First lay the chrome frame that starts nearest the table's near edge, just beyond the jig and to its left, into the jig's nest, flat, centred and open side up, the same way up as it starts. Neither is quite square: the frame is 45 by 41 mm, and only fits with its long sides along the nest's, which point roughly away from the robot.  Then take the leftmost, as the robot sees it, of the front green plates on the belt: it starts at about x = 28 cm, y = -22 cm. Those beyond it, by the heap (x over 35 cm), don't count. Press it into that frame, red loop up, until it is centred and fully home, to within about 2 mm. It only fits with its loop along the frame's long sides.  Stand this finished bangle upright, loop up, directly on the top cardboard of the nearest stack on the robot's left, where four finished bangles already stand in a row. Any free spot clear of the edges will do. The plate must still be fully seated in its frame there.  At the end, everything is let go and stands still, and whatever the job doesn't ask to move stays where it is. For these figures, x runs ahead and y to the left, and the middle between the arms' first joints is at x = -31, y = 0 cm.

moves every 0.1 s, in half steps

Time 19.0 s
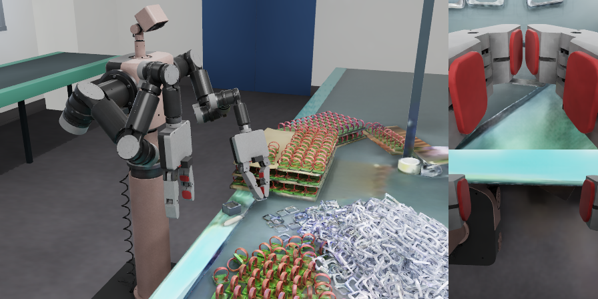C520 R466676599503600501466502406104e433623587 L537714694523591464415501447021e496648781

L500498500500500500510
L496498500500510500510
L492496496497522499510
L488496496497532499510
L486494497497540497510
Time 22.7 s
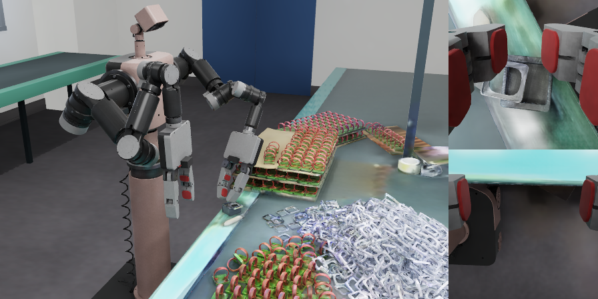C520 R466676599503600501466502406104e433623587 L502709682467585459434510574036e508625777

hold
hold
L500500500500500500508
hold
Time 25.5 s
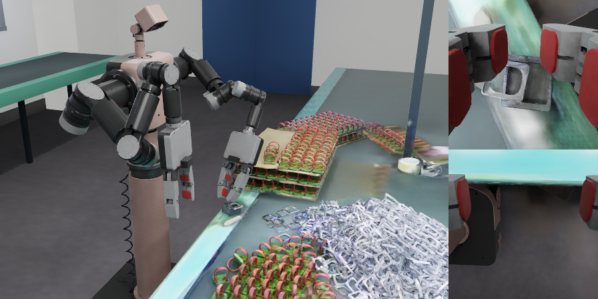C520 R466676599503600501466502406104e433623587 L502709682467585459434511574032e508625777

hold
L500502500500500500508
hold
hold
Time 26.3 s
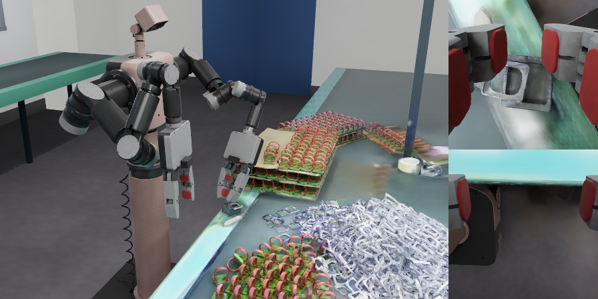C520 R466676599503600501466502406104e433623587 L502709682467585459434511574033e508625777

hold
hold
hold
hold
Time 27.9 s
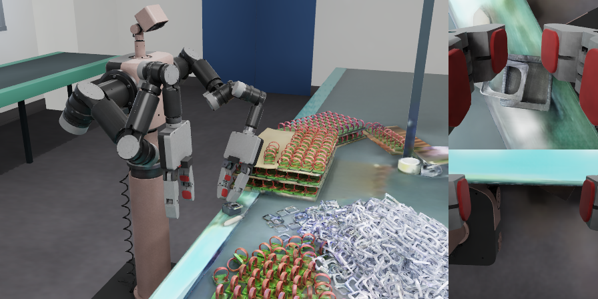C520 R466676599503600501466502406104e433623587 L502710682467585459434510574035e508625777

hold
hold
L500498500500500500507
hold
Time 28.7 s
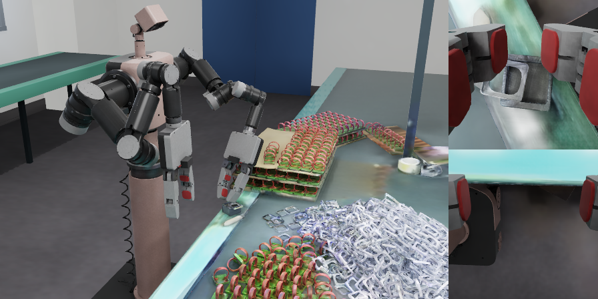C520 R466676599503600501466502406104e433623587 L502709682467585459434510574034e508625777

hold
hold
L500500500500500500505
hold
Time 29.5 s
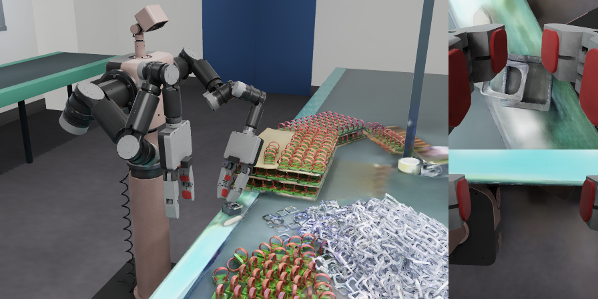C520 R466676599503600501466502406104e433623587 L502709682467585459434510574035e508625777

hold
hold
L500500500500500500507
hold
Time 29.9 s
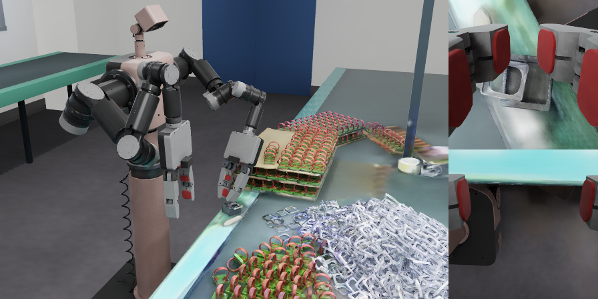C520 R466676599503600501466502406104e433623587 L502709682467585459434510574032e508625777

hold
hold
hold
L500500500500500500505
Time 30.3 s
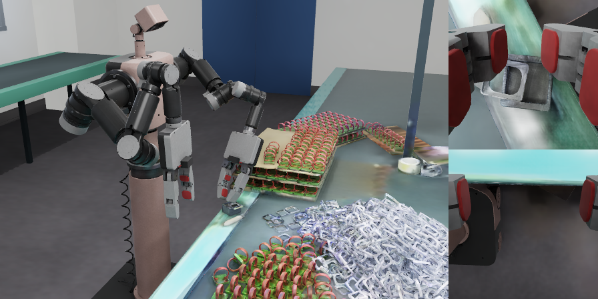C520 R466676599503600501466502406104e433623587 L502709682467585459434510574036e508625777

hold
hold
L500500500500500500509
hold
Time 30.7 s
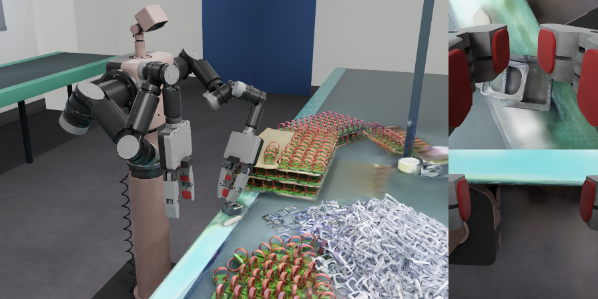C520 R466676599503600501466502406105e433623587 L502709682467585459434510574031e508625777

hold
L500500500500500500506
hold
hold
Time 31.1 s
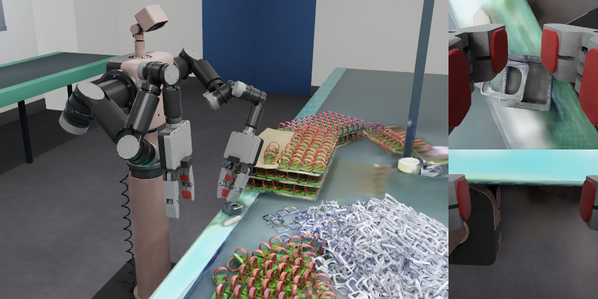C520 R466676599503600501466502406105e433623587 L502709682467585459434510574036e508625777

hold
hold
L500500500500500500508
hold
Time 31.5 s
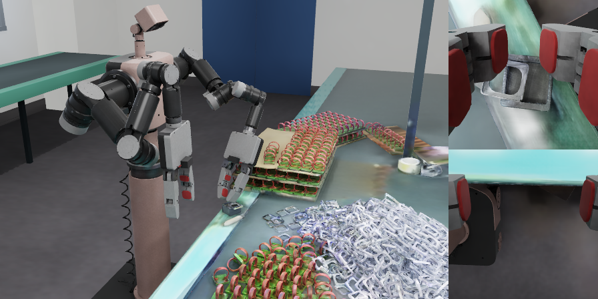C520 R466676599503600501466502406105e433623587 L502709682467585459434510574031e508625777

hold
L500500500500500500508
hold
hold
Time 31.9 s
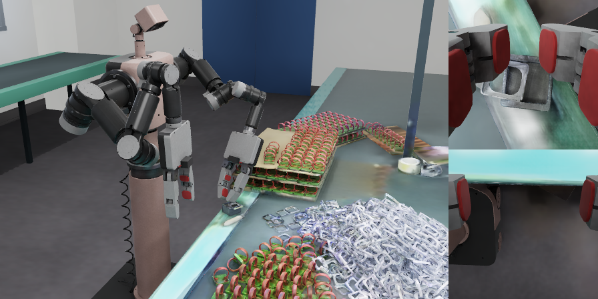C520 R466676599503600501466502406105e433623587 L502709682467585459434510574034e508625777

L500500500500500500505
hold
L500500500500500500506
hold
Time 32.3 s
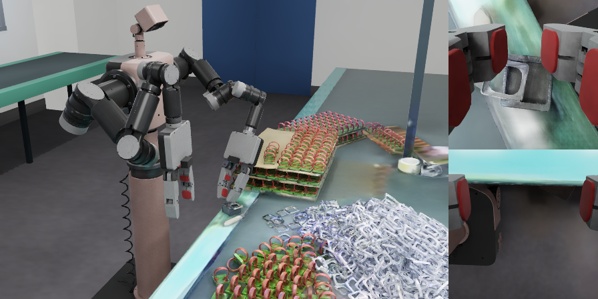C520 R466676599503600501466502406105e433623587 L502709682467585459434510574031e508625777

hold
L500500500500500500508
hold
hold
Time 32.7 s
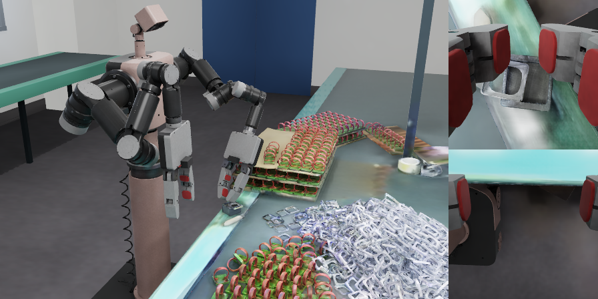C520 R466676599503600501466502406105e433623587 L502709682467585459434510574034e508625777

L500500500500500500505
hold
L500500500500500500506
hold
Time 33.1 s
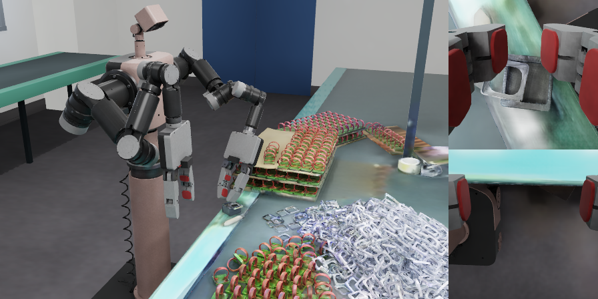C520 R466676599503600501466502406105e433623587 L502709682467585459434510574036e508625777

hold
L500500500500500500508
hold
hold
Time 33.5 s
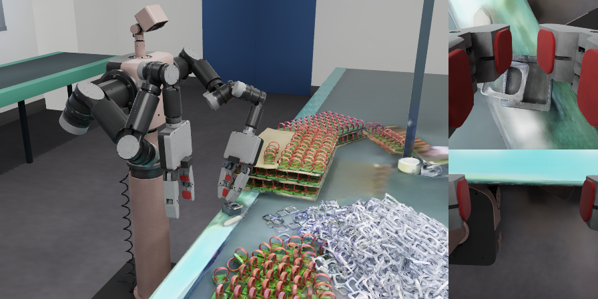C520 R466676599503600501466502406105e433623587 L502709682467585459434510574032e508625777

L499500498500500500508
hold
hold
L500500500500500500506
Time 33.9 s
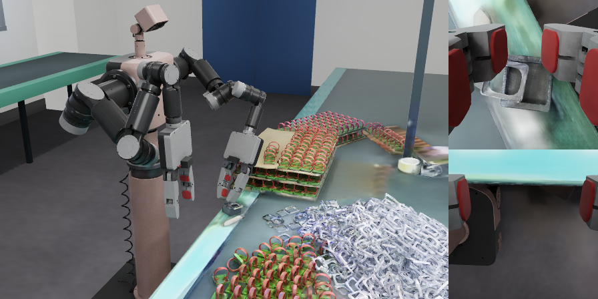C520 R466676599503600501466502406105e433623587 L502709682467585459434510574032e508625777

hold
L500500500500500500505
hold
hold
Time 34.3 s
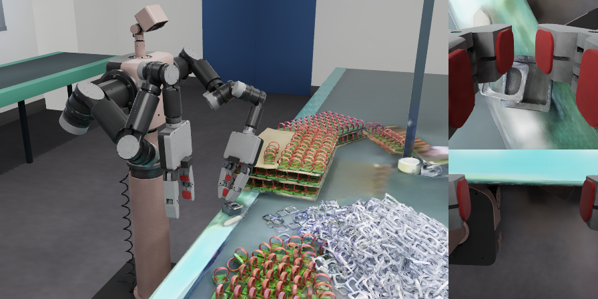C520 R466676599503600501466502406105e433623587 L502709682467585459434510574031e508625777

L500500500500500500509
hold
hold
L500500500500500500506
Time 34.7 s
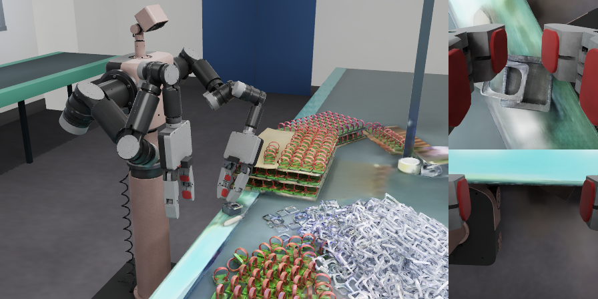C520 R466676599503600501466502406105e433623587 L502709682467585459434510574033e508625777

hold
hold
hold
hold
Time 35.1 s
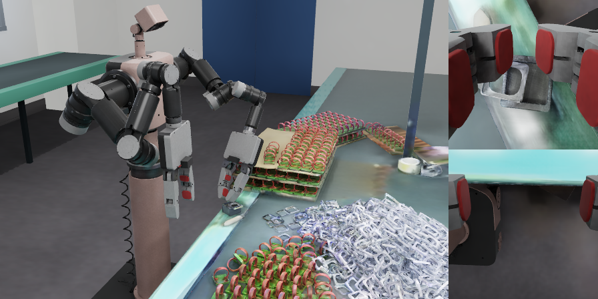C520 R466676599503600501466502406105e433623587 L502709682467585459434510574031e508625777

L500500500500500500506
hold
hold
L500500500500500500509
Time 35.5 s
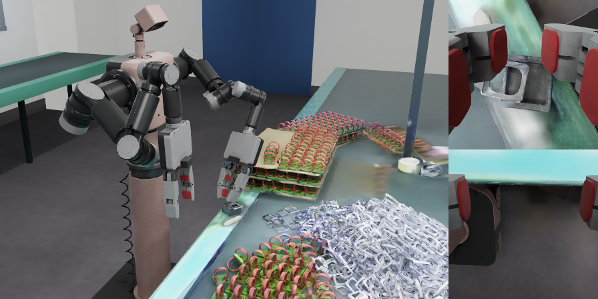C520 R466676599503600501466502406105e433623587 L502709682467585459434510574035e508625777

hold
hold
L500500500500500500506
hold
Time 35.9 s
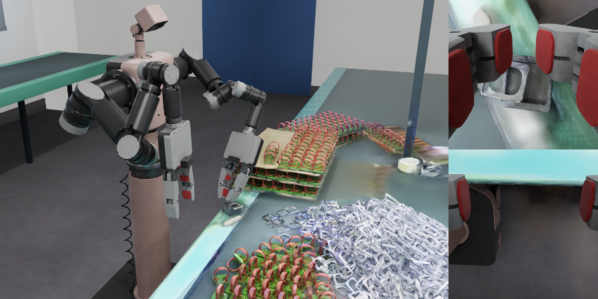C520 R466676599503600501466502406105e433623587 L502709682467585459434510574031e508625777

L500500500500500500506
hold
hold
L500498500500500500508
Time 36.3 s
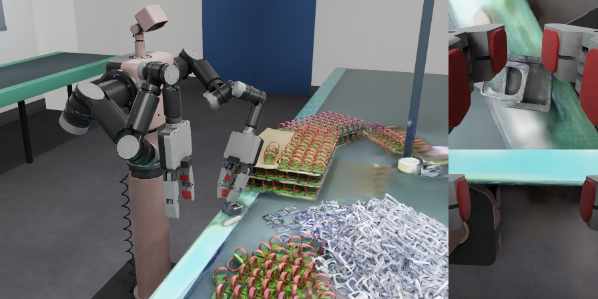C520 R466676599503600501466502406105e433623587 L502709682467585459434510574035e508625777

hold
hold
L500500500500500500505
hold
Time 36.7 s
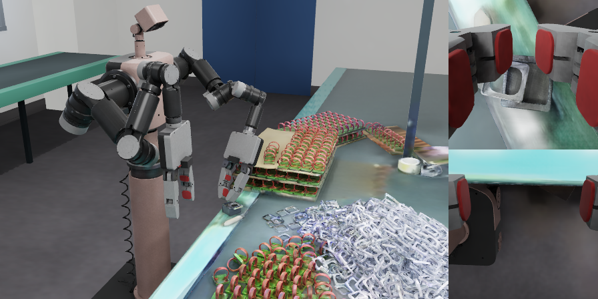C520 R466676599503600501466502406105e433623587 L502709682467585459434510574031e508625777

L500500500500500500506
hold
hold
L500500500500500500508
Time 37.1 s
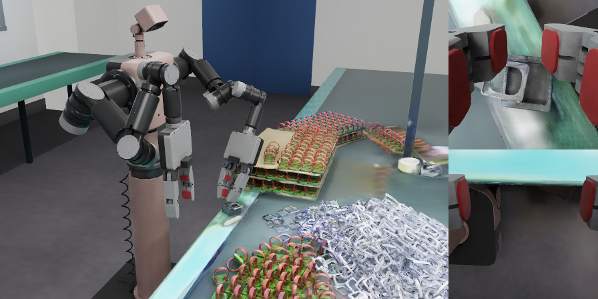C520 R466676599503600501466502406105e433623587 L502709682467585459434510574035e508625777

hold
hold
L498500501500500500508
hold
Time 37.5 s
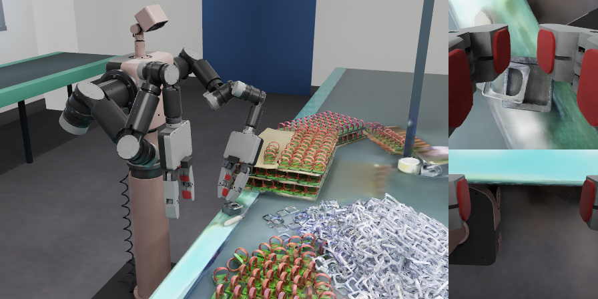C520 R466676599503600501466502406105e433623587 L502709682467585458434511574032e508625777

hold
hold
hold
L500500500500500500507
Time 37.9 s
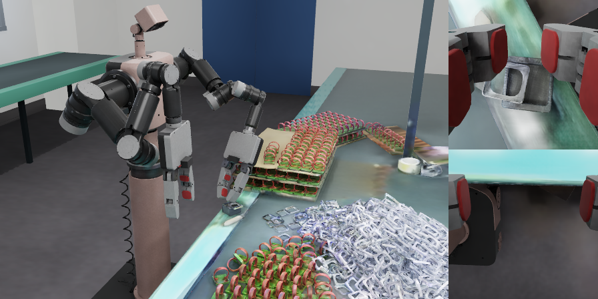C520 R466676599503600501466502406105e433623587 L502709682467585458434511574035e508625777

hold
hold
L500500500500500500509
hold
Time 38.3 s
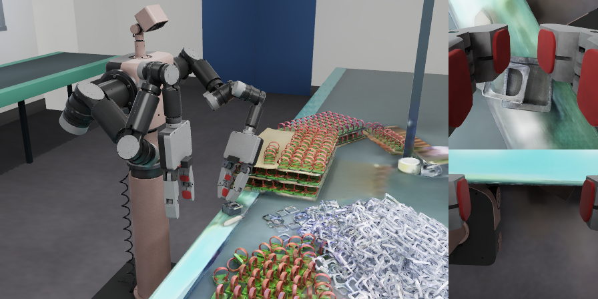C520 R466676599503600501466502406105e433623587 L502709682467585458434511574031e508625777

hold
L500500500500500500505
hold
L500500500500500500505
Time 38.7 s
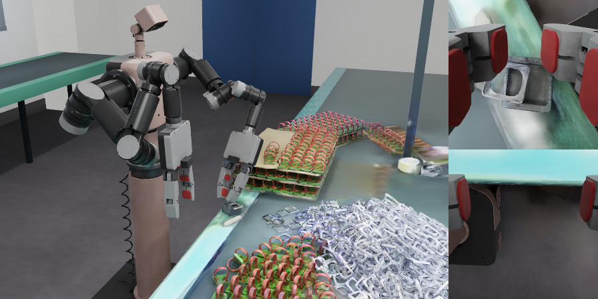C520 R466676599503600501466502406105e433623587 L502709682467585458434511574036e508625777

hold
hold
L500500500500500500509
hold
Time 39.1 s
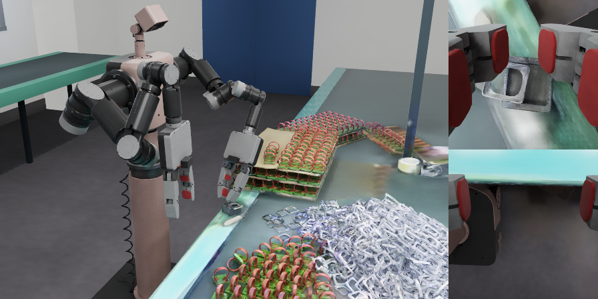C520 R466676599503600501466502406105e433623587 L502709682467585458434511574032e508625777

hold
L500500500500500500506
hold
L500500500500500500506
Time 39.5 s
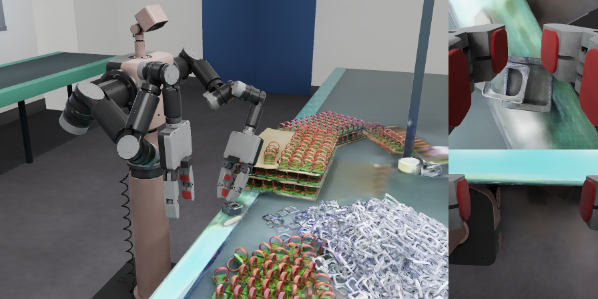C520 R466676599503600501466502406105e433623587 L502709682467585458434511574036e508625777

hold
hold
L500500500500500500508
hold
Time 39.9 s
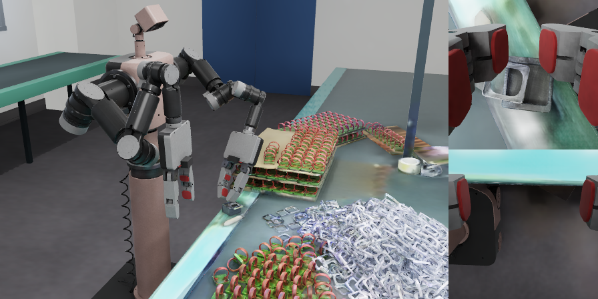C520 R466676599503600501466502406105e433623587 L502709682467585458434511574031e508625777

hold
L500500500500500500508
hold
hold
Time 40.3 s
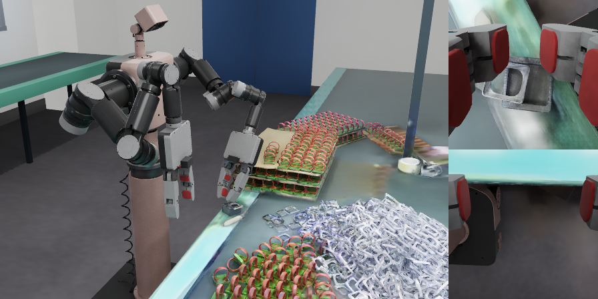C520 R466676599503600501466502406105e433623587 L502709682467585458434511574035e508625777

hold
hold
L500500500500500500507
hold
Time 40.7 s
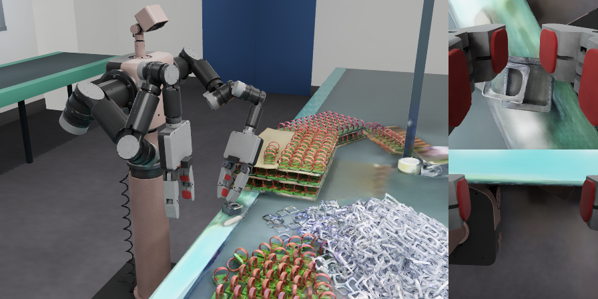C520 R466676599503600501466502406105e433623587 L502709682467585458434511574031e508625777

hold
L500500500500500500508
hold
hold
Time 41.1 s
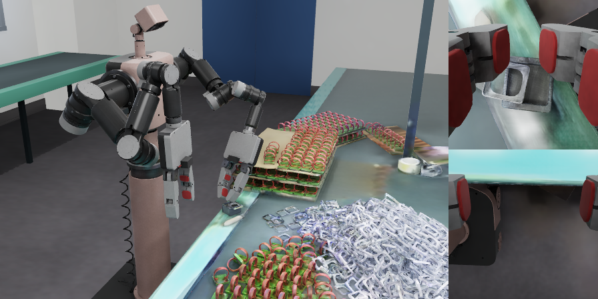C520 R466676599503600501466502406105e433623587 L502709682467585458434511574034e508625777

L500500500500500500505
hold
L500500500500500500505
hold
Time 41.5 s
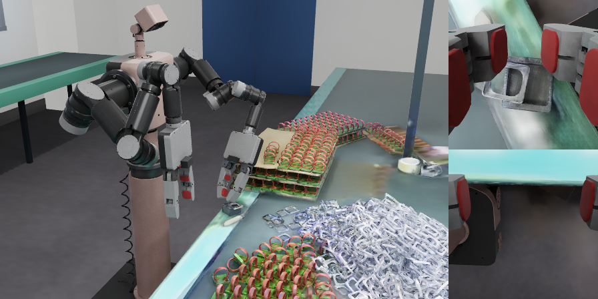C520 R466676599503600501466502406105e433623587 L502709682467585458434511574032e508625777

hold
L500500500500500500508
hold
hold
